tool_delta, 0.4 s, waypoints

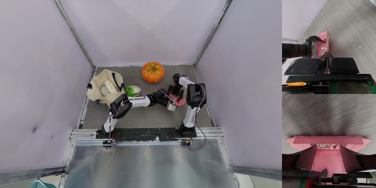R 278 937 485, -1 100 -4, 93 0 -38, 87. L 233 867 409, 87 50 -1, -34 57 -75, 1. Camera 951, -2 87 50, 100 3 0

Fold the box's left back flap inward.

R491499505500497501501 L496498501507500507499
